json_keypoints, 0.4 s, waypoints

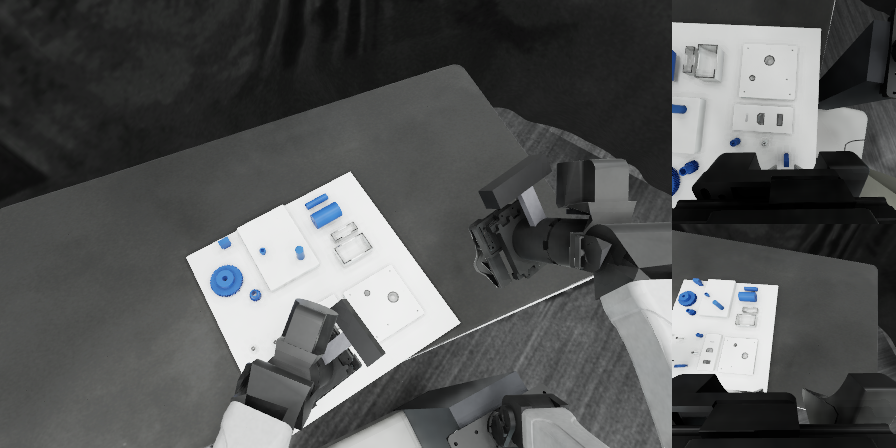R 238 -316 173, 54 11 -83, 18 -98 -1, 59. L 213 7 56, 9 -39 -92, -98 -18 -2, 26. Camera 147 0 762, 38 -18 -91, -43 -90 0
{"right": {"points": [173.3, -329.0, 272.7, 231.0, -276.7, 173.2, 245.6, -354.7, 172.3]}, "left": {"points": [202.7, 53.3, 165.6, 190.5, 2.6, 55.1, 236.2, 10.9, 56.0]}}

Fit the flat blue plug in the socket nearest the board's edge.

{"right": {"points": [173.5, -329.1, 273.1, 231.2, -276.7, 173.6, 245.8, -354.8, 172.7]}, "left": {"points": [203.4, 51.6, 141.9, 188.2, 3.7, 30.4, 234.8, 11.5, 30.7]}}
